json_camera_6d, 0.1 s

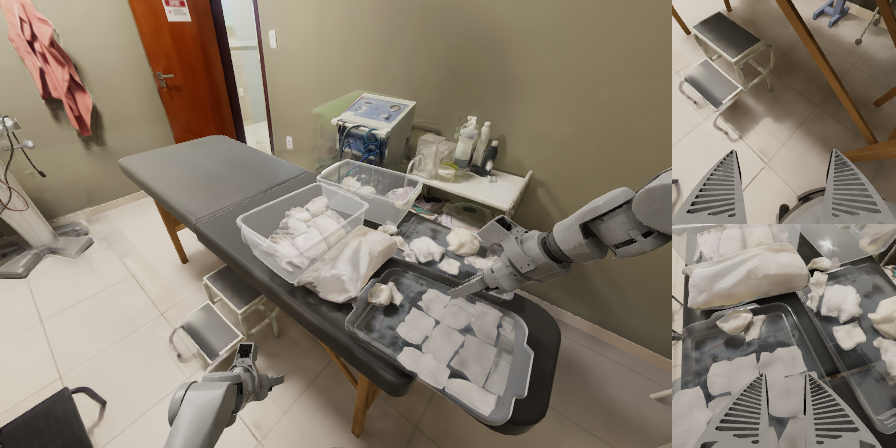R 306 157 660, -27 48 83, 83 -32 46, 49. L -222 458 802, -2 42 91, 100 -1 3, 119. Base. Camera 648, 2 -81 -59
{"right": {"position": [0.306, 0.157, 0.660], "rotation": [-0.488, -0.817, 0.309, 0.829, -0.322, 0.458], "gripper": 0.049}, "left": {"position": [-0.222, 0.458, 0.802], "rotation": [-0.020, -0.908, 0.419, 1.000, -0.009, 0.027], "gripper": 0.119}, "base": [0.000, 0.000, 0.000]}

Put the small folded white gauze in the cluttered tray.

{"right": {"position": [0.306, 0.157, 0.660], "rotation": [-0.487, -0.818, 0.307, 0.829, -0.321, 0.459], "gripper": 0.049}, "left": {"position": [-0.222, 0.458, 0.802], "rotation": [-0.020, -0.908, 0.419, 1.000, -0.009, 0.027], "gripper": 0.119}, "base": [0.010, -0.001, 0.013]}
